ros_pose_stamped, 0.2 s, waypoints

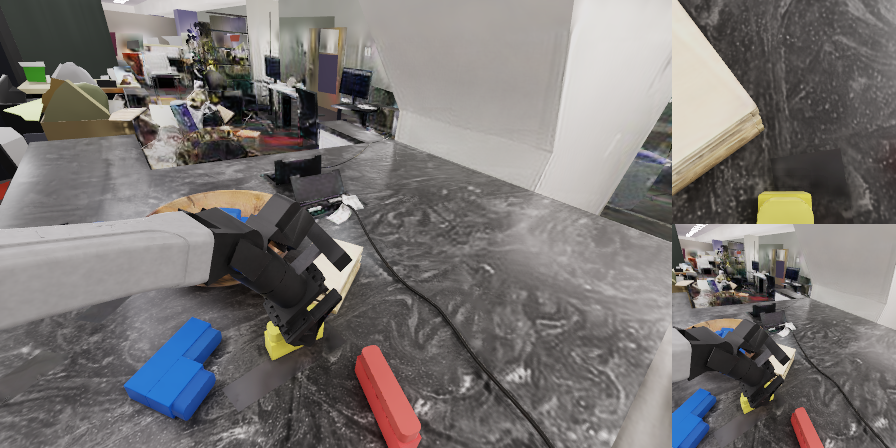R 579 -90 29, 53 -27 -80, -45 -89 0, 57. Camera 311 -283 444, 75 40 -52, 51 -85 8
pose: {position: {x: 0.5788, y: -0.0901, z: 0.0291}, orientation: {x: 0.924, y: -0.219, z: 0.303, w: 0.074}}
gripper: {position: 0.0574}

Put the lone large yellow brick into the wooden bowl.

pose: {position: {x: 0.5759, y: -0.0891, z: 0.0283}, orientation: {x: 0.926, y: -0.219, z: 0.299, w: 0.073}}
gripper: {position: 0.0000}
